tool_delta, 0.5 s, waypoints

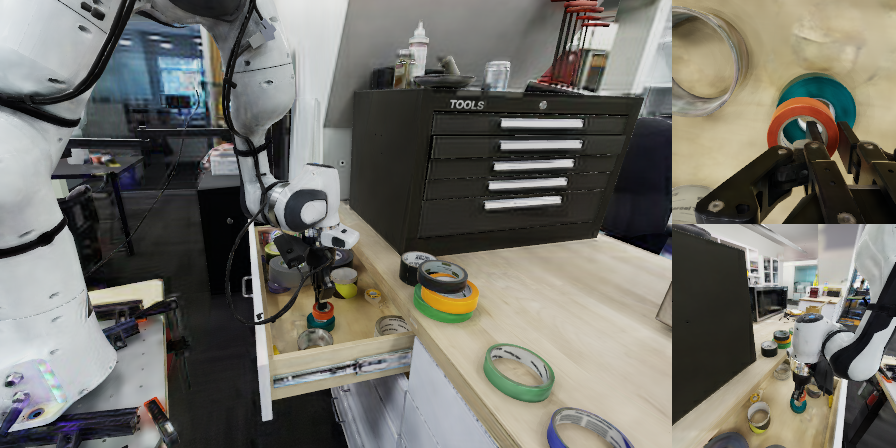R -27 477 694, 1 100 -2, -37 2 93, 14. Camera 388, 1 36 93, 100 -2 0

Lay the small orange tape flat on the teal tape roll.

R498510515499500500486
